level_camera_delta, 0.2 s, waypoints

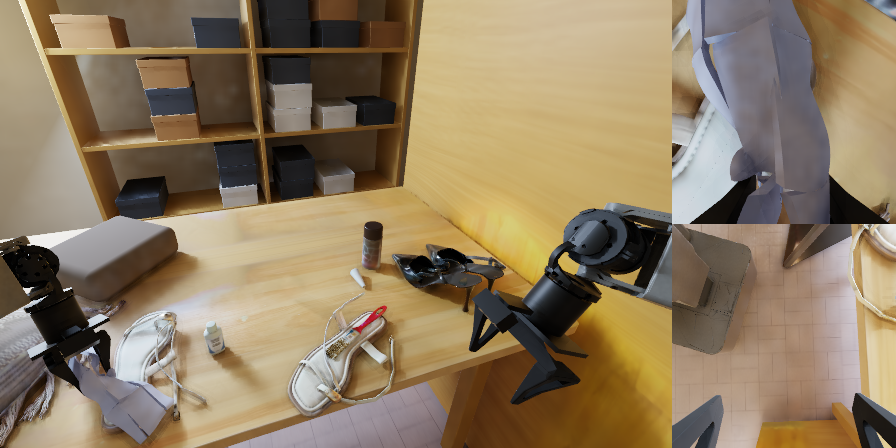R 219 390 297, -45 89 -13, -29 0 96, 80. L -396 493 353, 33 90 -28, -62 -1 -78, 36. Base. Camera 530, 0 49 87, 100 0 0

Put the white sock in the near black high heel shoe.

R500500500500500500499 L501470501500500500490 B500500500
